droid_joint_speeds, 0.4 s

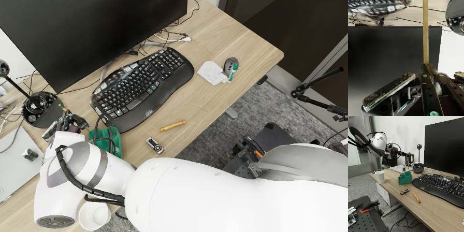R joints 50 46 -19 -84 -79 136 110, 752 356 243, 85 -35 -39, 32 93 -16, 6. Camera 309 311 857, 34 -30 -89, -64 -77 1

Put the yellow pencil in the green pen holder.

[0.02, 0.20, -0.02, -0.01, -0.11, 0.03, 0.27, 1.00]
